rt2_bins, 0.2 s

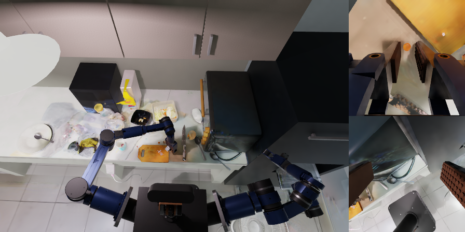R 236 -506 400, 56 -1 -83, -51 -79 -34, 75. L 392 26 25, 1 -2 -100, 69 72 -1, 18. Camera -99 -22 1343, 52 3 -86, 4 -100 -1

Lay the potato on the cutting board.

0 128 128 128 128 128 128 0 136 121 153 108 122 141 60
